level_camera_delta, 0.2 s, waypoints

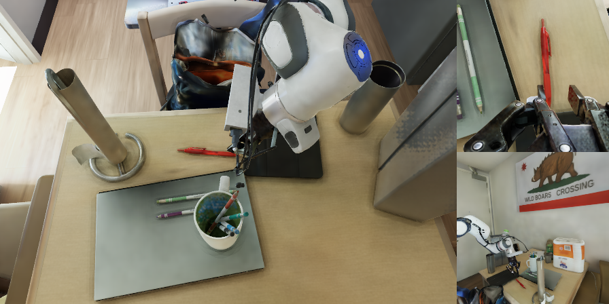R 9 597 332, -50 86 8, 15 -1 99, 35. Camera 667, -1 89 45, 100 1 0

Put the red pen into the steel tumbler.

R499520491501499507501
